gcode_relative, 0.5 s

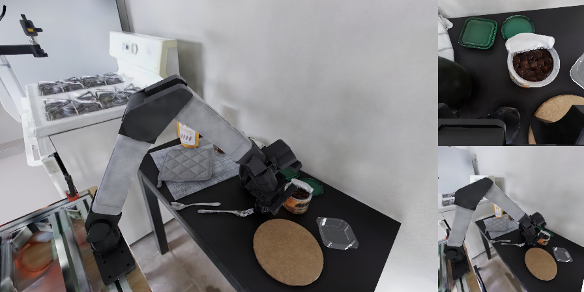R 425 -168 28, 53 -5 -84, -9 -100 -1, 74. Camera 22 -408 539, 54 64 -55, 77 -64 1

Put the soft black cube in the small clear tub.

G91 G1 X-0.2 Y0.1 Z-0.7 A0.1 B-0.2 C-0.1 S0.0
